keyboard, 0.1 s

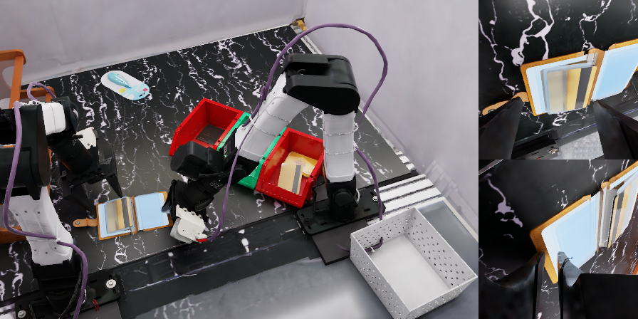R -159 946 708, -62 76 -18, -77 -64 -2, 14. L -307 914 728, 29 95 9, 92 -30 23, 72. Camera 964, 0 74 68, 100 0 0

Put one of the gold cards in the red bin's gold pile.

R> x1
